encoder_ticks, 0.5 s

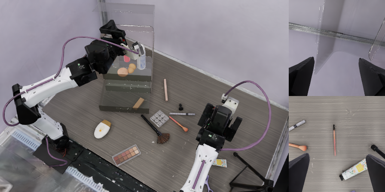R joints 4 71 65 -31 3 3, 358 -285 225, 80 0 -60, 0 -100 0, 88. L joints -35 77 88 -8 -43 79, 384 210 476, 99 14 3, 6 -22 -97, 70. Camera -231 -288 1215, 47 28 -84, 51 -86 0
2089,2855,2788,1692,2087,2077,88,1647,2929,3044,1961,1556,2946,70

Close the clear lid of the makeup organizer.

2028,2913,2854,1649,2046,2044,89,1695,3018,3187,1879,1667,3080,70
